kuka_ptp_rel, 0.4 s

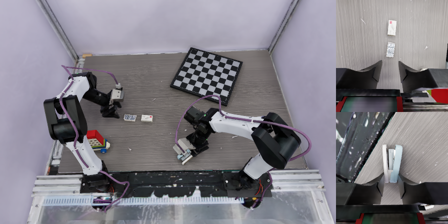R joints 46 89 48 -45 -29 -81, 136 -88 25, -31 38 -87, 79 62 -1, 39. L joints 8 108 78 -70 43 104, 320 256 77, -4 -70 -71, -100 3 2, 51. Camera -176 -5 948, 48 3 -87, -1 -100 -4

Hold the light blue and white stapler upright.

R: PTP_REL {A1 2.14, A2 -15.38, A3 -6.97, A4 10.08, A5 12.14, A6 7.27}
R: GRIP(28.6)
L: PTP_REL {A1 -11.19, A2 -18.79, A3 -16.97, A4 26.55, A5 2.40, A6 -40.97}
L: GRIP(51.5)
